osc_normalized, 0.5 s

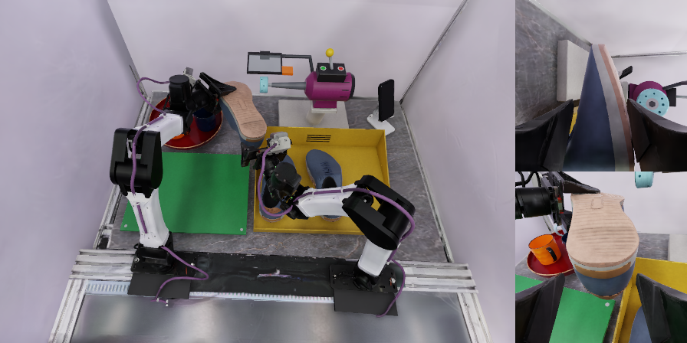R 344 51 203, 91 39 10, 41 -90 -17, 83. L 537 161 206, 79 -57 -23, 4 -33 94, 62. Camera -165 19 903, 50 2 -86, 7 -100 2

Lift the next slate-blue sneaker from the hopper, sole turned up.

[-0.072, -0.155, 0.001, -0.064, 0.094, -0.047, -1.00, -0.076, 0.180, 0.098, 0.408, -0.322, 0.200, 0.50]
